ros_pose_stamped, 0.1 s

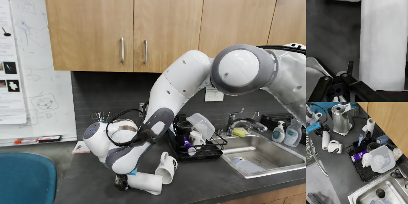R 581 249 31, 9 -48 -87, -67 62 -41, 81. Camera 65 506 549, 79 -55 -25, -56 -82 4
pose: {position: {x: 0.5812, y: 0.2492, z: 0.0309}, orientation: {x: 0.358, y: -0.898, z: 0.249, w: 0.050}}
gripper: {position: 0.0812}

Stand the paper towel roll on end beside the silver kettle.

pose: {position: {x: 0.5788, y: 0.2506, z: 0.0302}, orientation: {x: 0.351, y: -0.904, z: 0.240, w: 0.042}}
gripper: {position: 0.0818}
